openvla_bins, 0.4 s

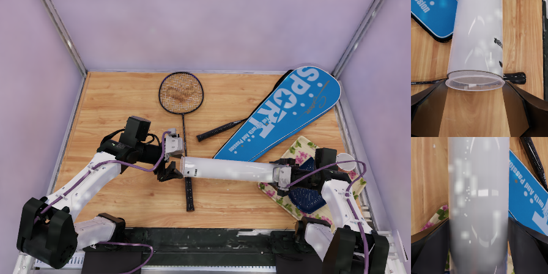R 227 125 950, -82 -6 57, 9 -100 3, 65. L -81 92 897, 86 22 46, 6 85 -52, 65. Camera 982, 1 -50 -86

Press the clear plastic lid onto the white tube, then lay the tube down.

128 128 128 127 129 127 126 135 130 130 127 128 128 141
